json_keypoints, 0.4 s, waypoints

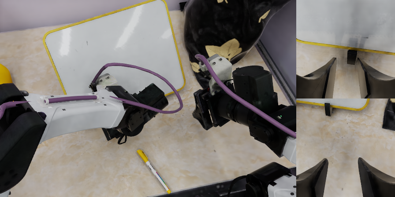R 235 -227 114, 74 33 -59, 40 -92 -1, 51. L 284 11 29, 64 28 -71, 38 -93 -3, 34. Camera -113 -7 717, 56 -12 -82, -20 -98 0
{"right": {"points": [145.9, -266.1, 184.5, 220.9, -194.6, 114.4, 249.0, -259.6, 113.9]}, "left": {"points": [206.8, -22.8, 114.1, 294.2, -13.9, 28.0, 273.8, 36.3, 29.5]}}

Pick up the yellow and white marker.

{"right": {"points": [142.3, -261.9, 182.4, 217.5, -190.8, 112.3, 245.2, -255.3, 111.7]}, "left": {"points": [173.8, -5.7, 150.7, 263.6, -17.1, 66.6, 251.3, 40.4, 66.2]}}
